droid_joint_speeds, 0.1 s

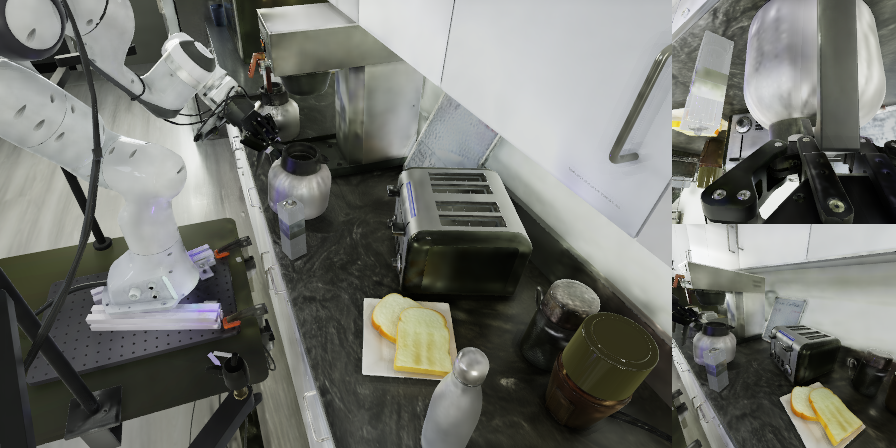R joints 49 -37 -1 -167 -56 119 118, 326 133 188, 57 -43 -70, 60 80 -1, 24. Camera 178 -796 737, 23 72 -65, 95 -31 0

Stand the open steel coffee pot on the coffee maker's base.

[0.21, 0.32, 0.29, 0.27, 0.14, -0.04, 0.14, 1.00]
